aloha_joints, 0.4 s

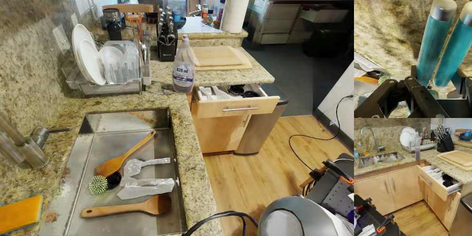R joints 84 27 -20 -119 -66 168 101, 275 611 205, 48 33 -81, -50 87 5, 51. Camera 262 617 680, 58 -44 -68, -59 -81 2
[1.473, 0.473, -0.347, -2.082, -1.146, 2.933, 1.769, 0.58]

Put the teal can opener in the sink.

[1.302, 0.518, -0.256, -2.027, -1.016, 3.008, 1.477, 0.12]
